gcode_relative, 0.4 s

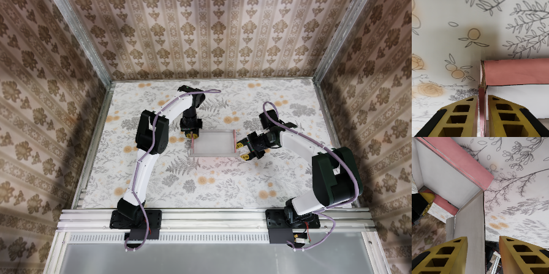R 255 -117 94, 4 66 -75, -78 -44 -44, 30. L 371 92 24, -25 -3 -97, -2 -100 3, 5. Camera -169 0 946, 50 3 -86, 0 -100 -3

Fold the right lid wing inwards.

T1 G91 G1 X-0.4 Y-0.4 Z-0.3 A-0.1 B0.3 C-0.1 S25.8
T2 G91 G1 X0.0 Y0.0 Z0.0 A0.0 B0.0 C0.0 S1.4
